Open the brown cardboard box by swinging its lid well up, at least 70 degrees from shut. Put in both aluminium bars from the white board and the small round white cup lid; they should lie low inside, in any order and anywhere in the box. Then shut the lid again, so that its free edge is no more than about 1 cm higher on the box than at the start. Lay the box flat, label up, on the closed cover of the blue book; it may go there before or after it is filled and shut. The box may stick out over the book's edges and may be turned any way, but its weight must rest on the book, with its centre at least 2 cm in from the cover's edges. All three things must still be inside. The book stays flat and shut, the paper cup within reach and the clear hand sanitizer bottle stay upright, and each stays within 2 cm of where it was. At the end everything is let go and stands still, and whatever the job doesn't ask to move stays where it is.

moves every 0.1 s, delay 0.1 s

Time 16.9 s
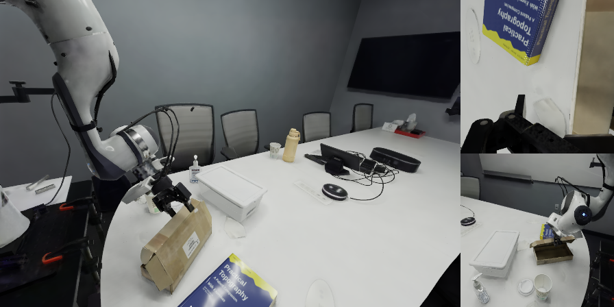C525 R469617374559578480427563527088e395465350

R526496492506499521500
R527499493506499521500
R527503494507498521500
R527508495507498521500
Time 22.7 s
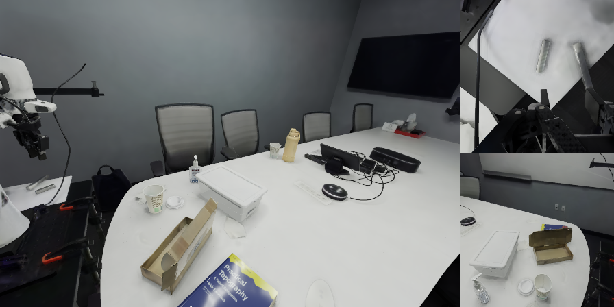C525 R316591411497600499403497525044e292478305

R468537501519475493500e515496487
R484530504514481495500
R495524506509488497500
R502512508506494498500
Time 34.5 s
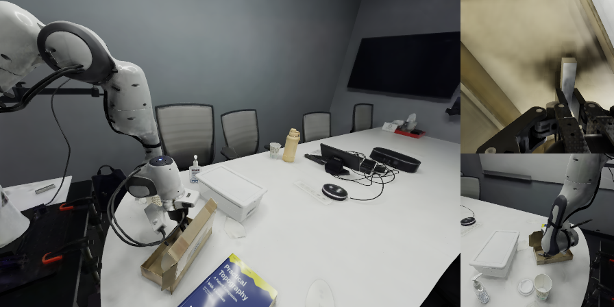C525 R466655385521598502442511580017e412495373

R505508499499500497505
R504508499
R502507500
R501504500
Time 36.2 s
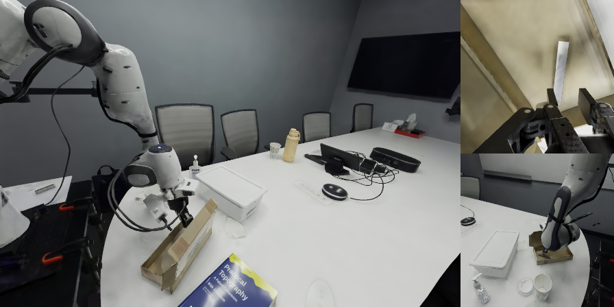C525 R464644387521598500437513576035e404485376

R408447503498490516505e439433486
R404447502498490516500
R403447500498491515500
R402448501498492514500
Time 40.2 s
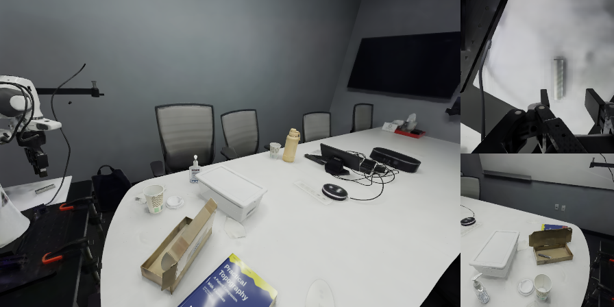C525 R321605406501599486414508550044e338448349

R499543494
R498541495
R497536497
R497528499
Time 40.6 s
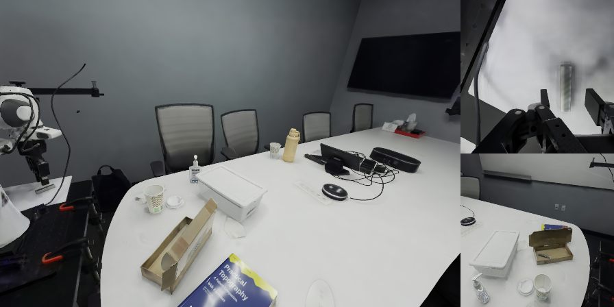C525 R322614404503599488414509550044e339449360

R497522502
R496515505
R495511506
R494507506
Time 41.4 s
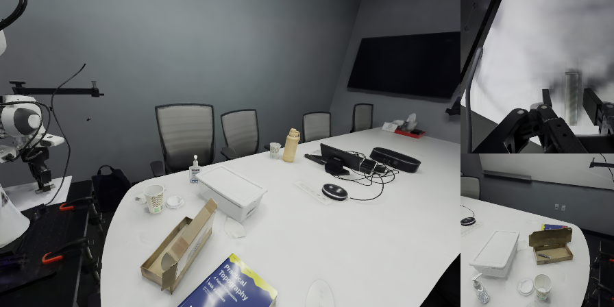C525 R322620403502599486414509550036e340452370

R497504502500499501470
R499503501500500501480
R499502500500500500487
R499502500500500500487
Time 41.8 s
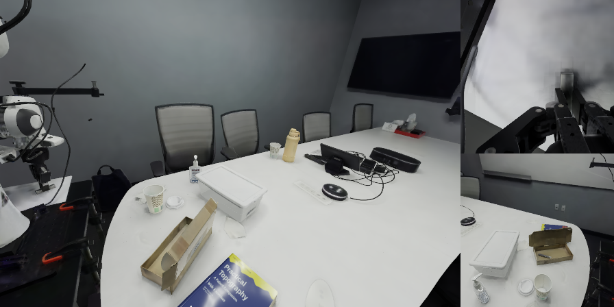C525 R321620404502599486414509550013e340453372

R499502500500500500487
hold
hold
hold
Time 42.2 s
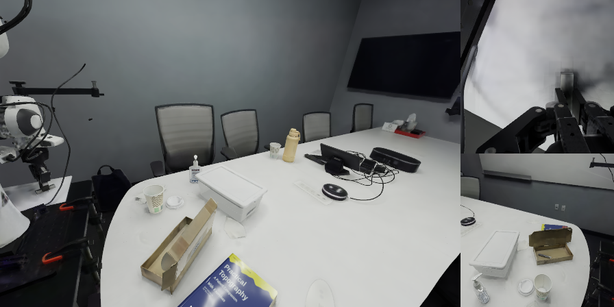C525 R321620404502599487414509549013e340453371

hold
R499491501
R499481503
R506471500498505499490
R516462497496508497490
R537455489491513493490
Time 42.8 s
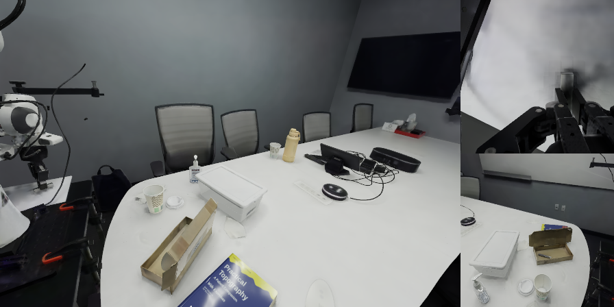C525 R319618404501599485416509553013e339452368

R553451481488516490490
R568451473485518489490
R577453469484521488490
R584458467485521488490
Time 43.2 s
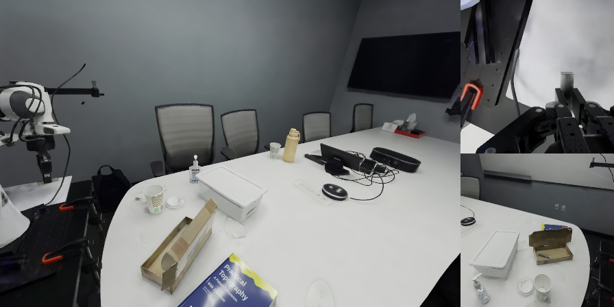C525 R333607400506596471426524563013e340448353

R587464467486520488490e494499465
R589473470490519490490e495500476
R589481473494518492490
R589492479501516496490
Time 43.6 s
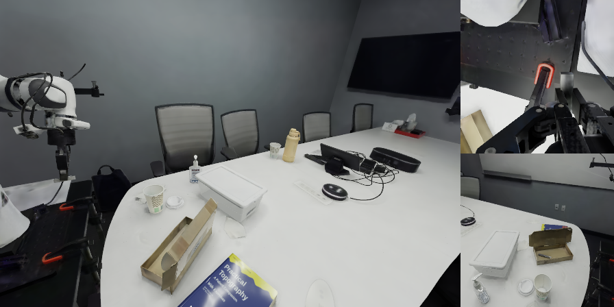C525 R358599392510590458443539572013e341447344

R588501484507515499490
R586511491513513502490
R584520496517510504490
R582529500518508505490
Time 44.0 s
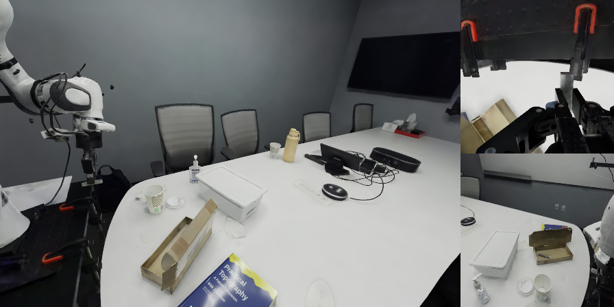C525 R385599389506593465457534584013e346447345

R581535503517507505490
R581540505515507504490
R582543506513506502490
R582546506511506500490
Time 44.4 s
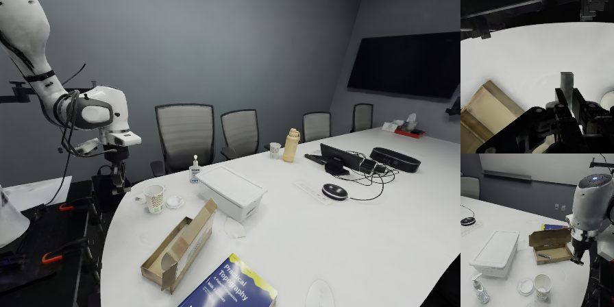C525 R409607390501599483466516593013e360450352

R582547507509507499490
R582547507508508498490
R583547507507508497490
R581548507506509495490
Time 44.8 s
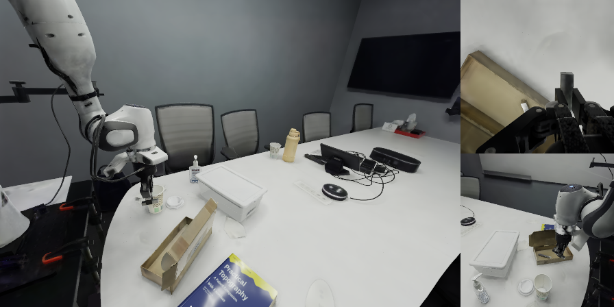C525 R433620390503600492475508596013e380459363

R580548508505509495490
R569546508504509495490
R560544508504510495490
R542536507504509496490
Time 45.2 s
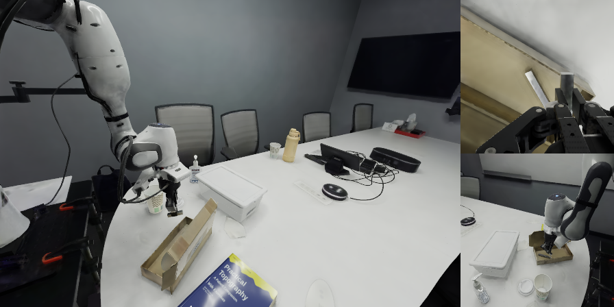C525 R455633391508600495484506599013e396472369

R528528507503508497490
R516516506503506498490
R509505505502504499490e507507497
R506498505502503500490
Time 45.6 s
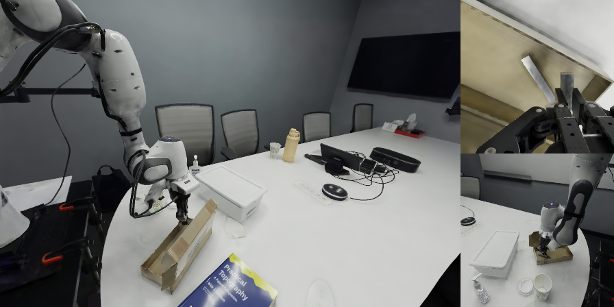C525 R463642391511599496490505599013e404482372

R504494504
R503493503
R501494503
R500494503
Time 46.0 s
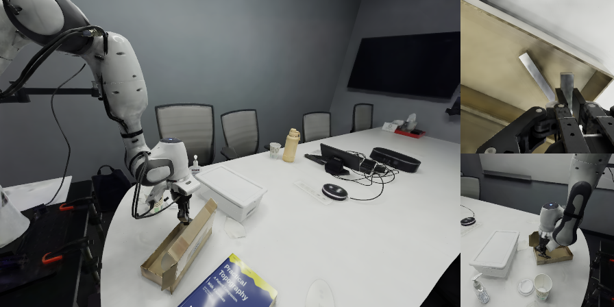C525 R464643392512599497492504600013e405483372

R499494501
R498495500
R498495499
R497496499
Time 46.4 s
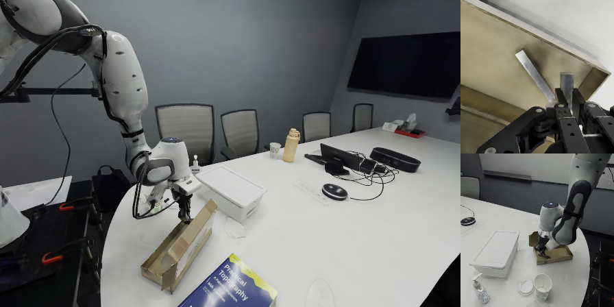C525 R465642393512599498493502600013e405483370

R497498499
R497499499
R497500498
R497500498
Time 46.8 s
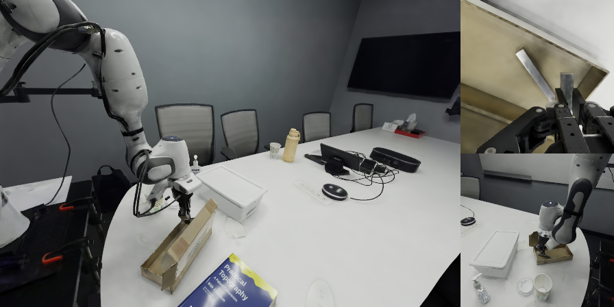C525 R465641393511599498492503600013e405482370

R497500499
hold
hold
hold
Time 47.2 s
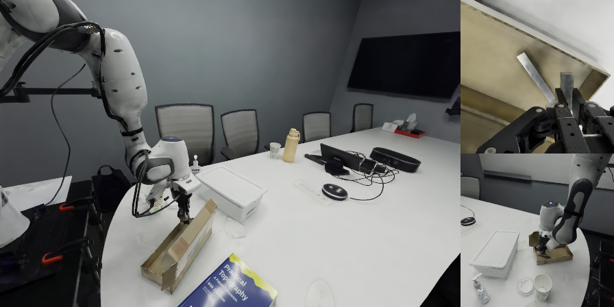C525 R464642392511599498492503600013e405482370

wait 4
R501511500
R501521500
R501532500
R502541501
R506541502
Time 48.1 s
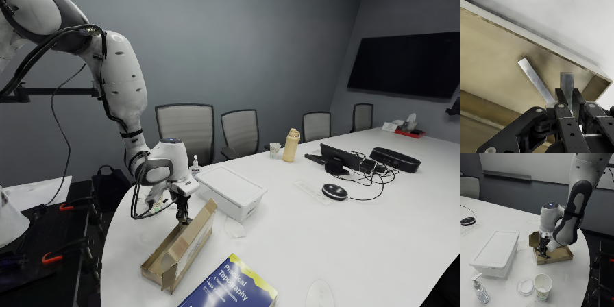C525 R462644392510599498492503600013e406483371

R509537503
R511531503
R512525504
R511519504
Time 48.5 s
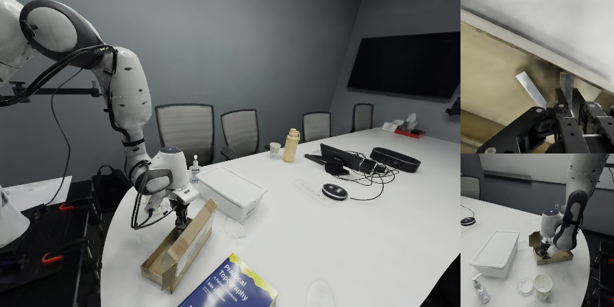C525 R461652392509600498492503600013e409489372

R511514503
R510511503500501497514
R510510502500501497514
R509510502500501498514
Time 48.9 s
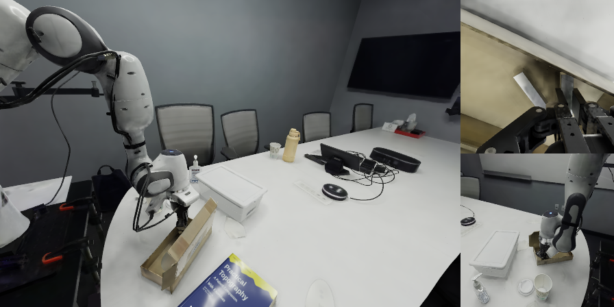C525 R462654392510600498492503600017e410491373

R508510502500500498505
R507510502
R505508501
R503505501
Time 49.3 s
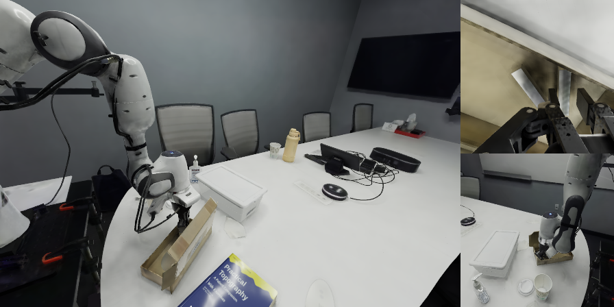C525 R463655392511599498492503600027e410493374

R501502501
hold
R500497500
R499497499
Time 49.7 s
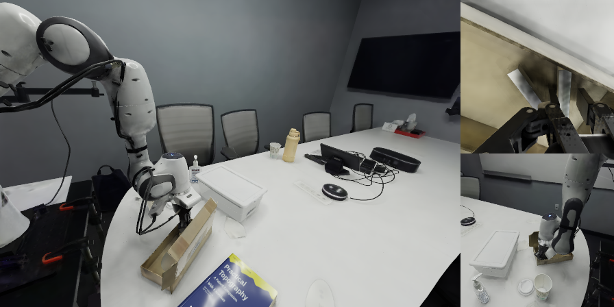C525 R464657393512599498492503600027e411495375

R499486499
R499475499
R497462501500500501500
R494452501499499503500
R484449513498497507540
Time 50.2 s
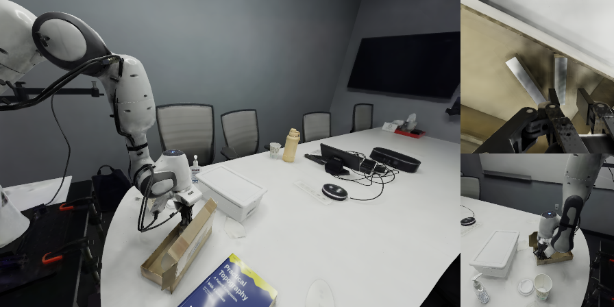C525 R466653394513599498492503600027e409492374

R475448525497495509540
R466453545497492511540
R460458557496491513540e479469493
R455468565497489514539e486481498
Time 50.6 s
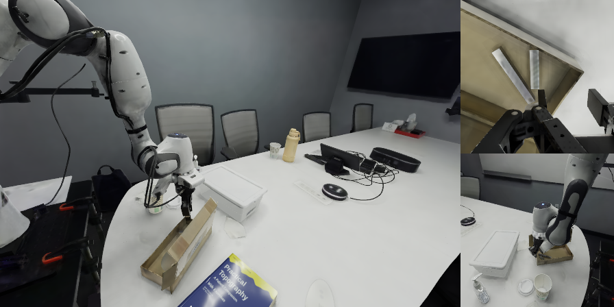C525 R463641403507600497489504599054e404483373

R457477570497489514530
R461491567498490513521
R463502565499492513511
R469516553500495511500
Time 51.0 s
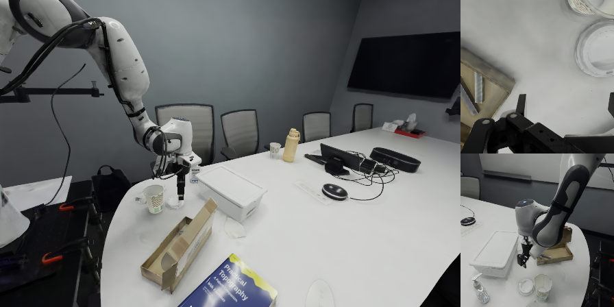C525 R450634425495600495477504597087e401480375

R473528544501496510500
R482531527500497508500e519533509
R489529515500498507500e518529504
R496519506499499505500
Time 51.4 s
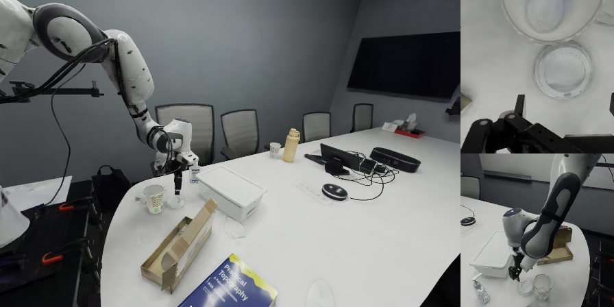C525 R441640438488599496473501596089e402486380

R501509501499499503500
R502501500
R501497499
R500496499
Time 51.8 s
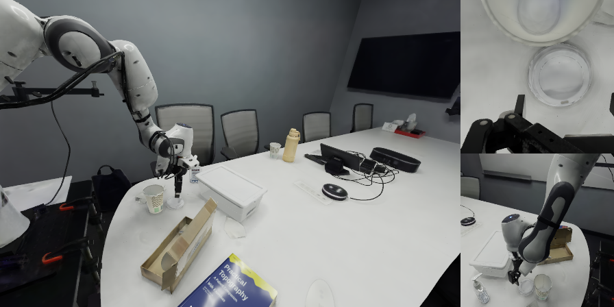C525 R441644439486599496473500596089e405490381

R500497498
R500497498
R501498498
hold
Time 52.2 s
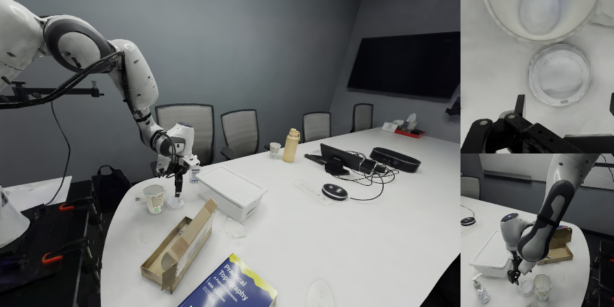C525 R441643439485599495472500596089e405490380

hold
hold
hold
hold
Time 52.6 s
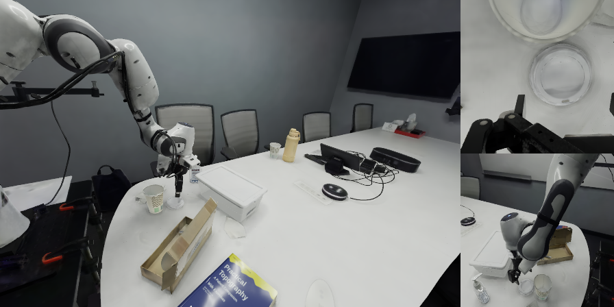C525 R441643439485599495472501596089e406491380

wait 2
R496512500
R493523501
R491533501
R492540503
R497536504
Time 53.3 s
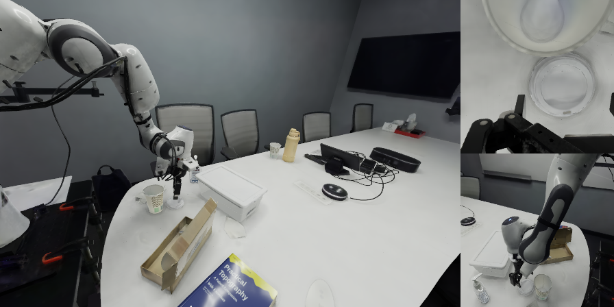C525 R438648438483598494471501596089e407493381

R501531504
R504523504501502497500
R505517504501502497500
R506511503501502497500
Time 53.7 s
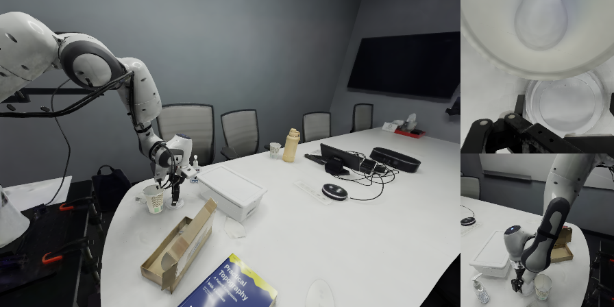C525 R436656438482598494471500596089e408499383

R506507503501501497500
R506504503500501497500
R506503503500501497500
R505503502500501497500
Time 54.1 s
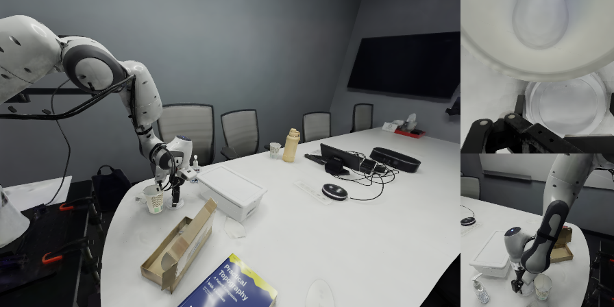C525 R436658439482598495471500596089e409501383

R504503502500501497500
R503503501
R502502501
hold
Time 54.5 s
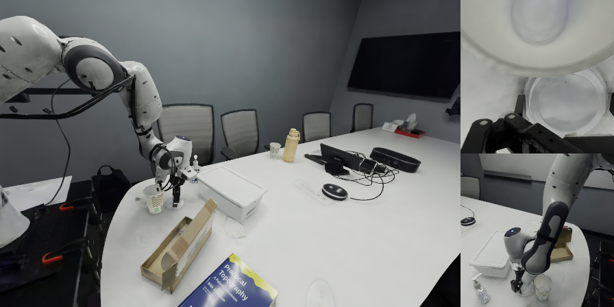C525 R437659439484599495471500596089e408501384

hold
hold
hold
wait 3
R500499500500500500460
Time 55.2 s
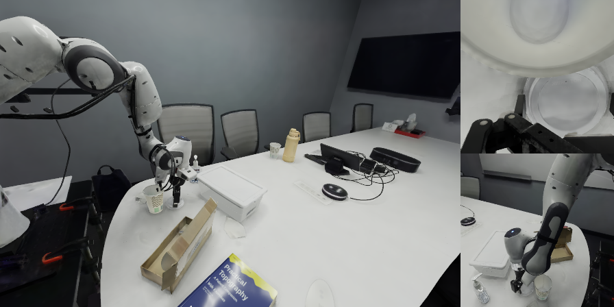C525 R437659439485599495472501596089e408501385

R500499500500500500460
R500499500500500500460
R499500500500500501460
R497502499500500501460
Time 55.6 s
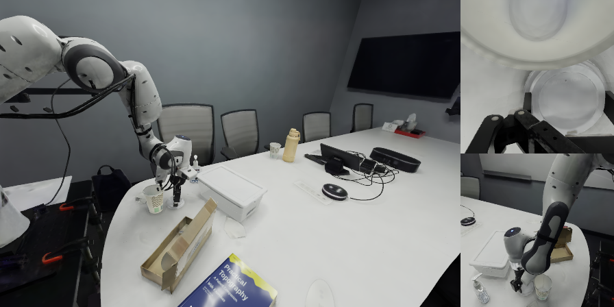C525 R438658440485599495472500596075e408501384

R497502499500500501460
R497502499500500501460
R497502499
R497502499
R497502499
R497502499
R499490499
R501479500
R506459500500502500490
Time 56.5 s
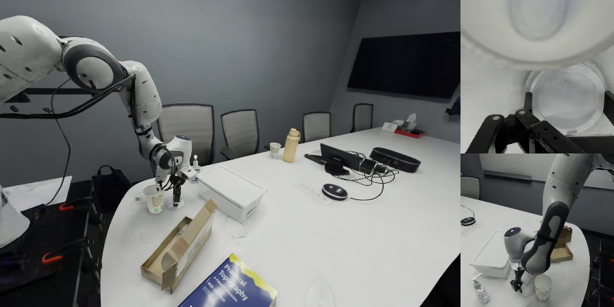C525 R438658440485599495472500596074e408500384

R511439501499504500490
R521418499499508498490
R527404496499511498490
R535407490500514497490e480441468
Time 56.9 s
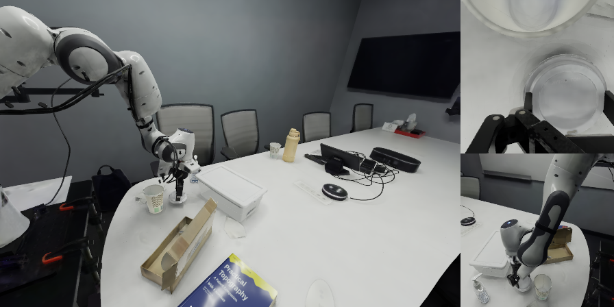C525 R443647441486599496476500597074e407495381

R541416485501515496490e483449468
R548440476502517495490
R553461470503519495490
R550483460503520495490
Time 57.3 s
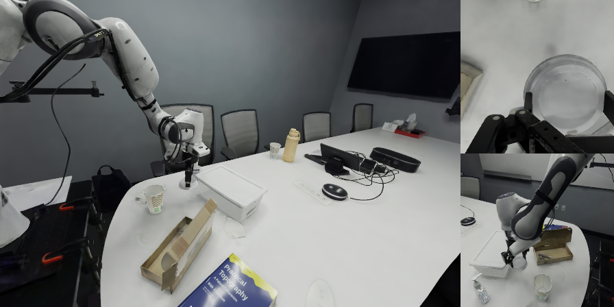C525 R458627438491600499490501599074e404483373

R549497454504521495490
R538503446504521496490
R524506439504521497490
R504504431503521498490
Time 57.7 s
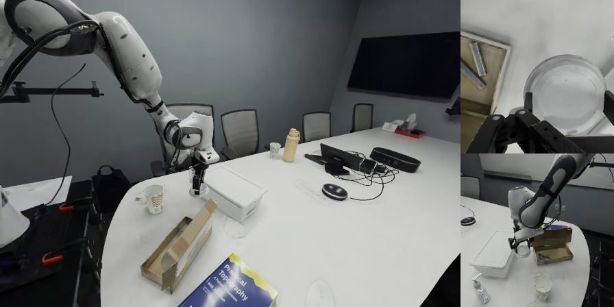C525 R472627422495600501509499600074e407482367

R490500425502521499490
R476494422500521500490e485469466
R467487420499521501490e479464465
R463485420499522501490
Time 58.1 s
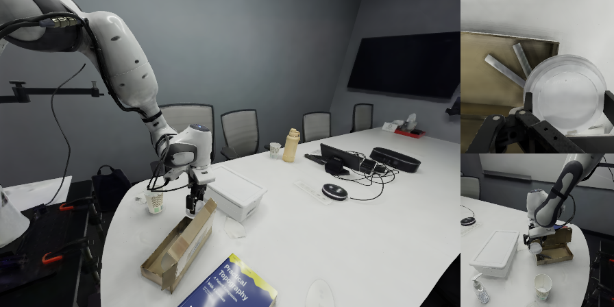C525 R471633399494600503529499596074e408481358

R461485419498523500490
R463492421498528499490
R465499423497532499490
R473508437498534498490
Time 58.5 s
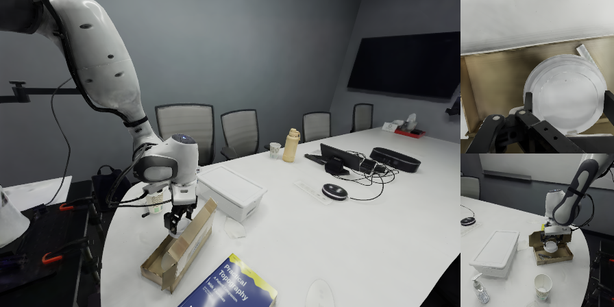C525 R460635375492600501551503586074e406475349

R481515450499534497490
R491515470500527497490
R498515485500520497490
R503508495500513497490
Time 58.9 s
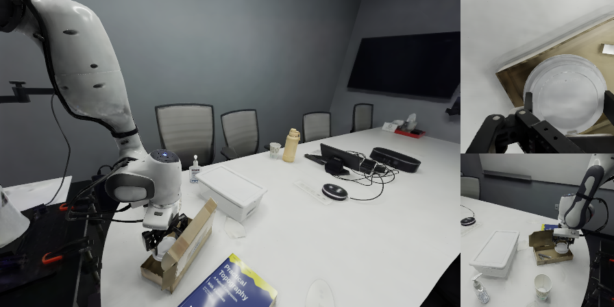C525 R453641359493600502574504567074e406476346

R506501499500508497490
R508496500500505497490
R509493499500503497490
R509492499500502497490
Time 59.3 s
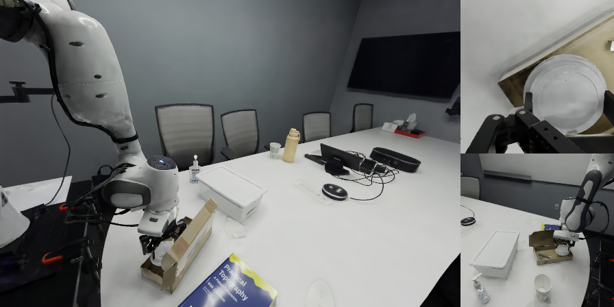C525 R452644359493600502578504562074e408478346

R509492499500502497490
R507493499
R505493499
R503494500
